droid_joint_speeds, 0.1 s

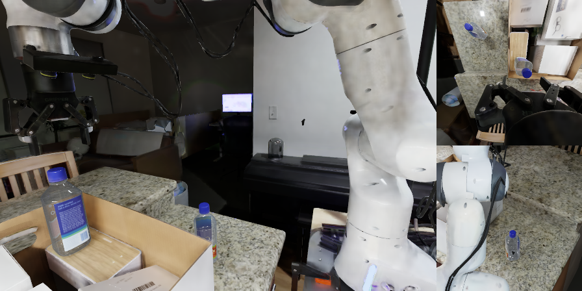R joints 17 17 11 -86 -5 105 34, 593 295 386, 2 0 -100, 6 100 0, 88. Camera 121 533 489, 43 -87 -24, -90 -44 -3

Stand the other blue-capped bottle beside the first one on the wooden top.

[-0.01, 0.00, 0.01, 0.00, 0.00, 0.01, 0.00, 0.00]
